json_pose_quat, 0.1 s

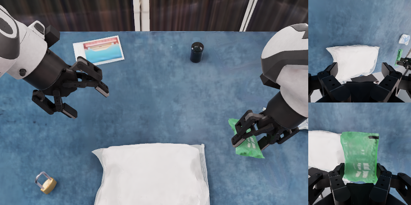R 357 -233 106, -22 45 -87, -2 -89 -45, 60. L 431 119 187, -17 -57 -80, 26 -81 52, 85. Camera 81 -6 817, 48 -2 -88, -4 -100 0
{"right": {"position": [0.357, -0.233, 0.106], "rotation": [0.234, -0.966, -0.015, 0.108], "gripper": 0.060}, "left": {"position": [0.431, 0.119, 0.187], "rotation": [0.288, 0.944, 0.103, -0.121], "gripper": 0.085}}

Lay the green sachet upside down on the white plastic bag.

{"right": {"position": [0.384, -0.195, 0.122], "rotation": [0.348, -0.925, 0.053, 0.142]}, "left": {"position": [0.452, 0.101, 0.178], "rotation": [0.361, 0.911, 0.135, -0.146]}}
